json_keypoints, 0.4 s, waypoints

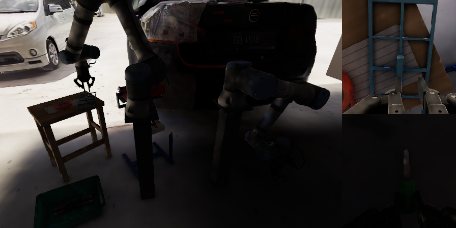R -93 -605 58, -2 -9 -100, -98 20 0, 20. L 445 585 576, 0 0 -100, 13 -99 0, 24. Camera -888 276 1096, 85 -18 -49, -20 -98 0
{"right": {"points": [-90.8, -594.0, 178.0, -73.5, -608.7, 58.5, -112.5, -600.7, 58.5]}, "left": {"points": [444.8, 584.7, 695.9, 448.2, 562.7, 576.0, 442.2, 606.5, 575.9]}}

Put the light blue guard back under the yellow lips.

{"right": {"points": [-90.7, -594.1, 178.0, -83.2, -606.8, 58.5, -102.9, -602.8, 58.5]}, "left": {"points": [445.6, 597.8, 686.6, 447.2, 575.4, 566.6, 443.7, 619.4, 566.5]}}
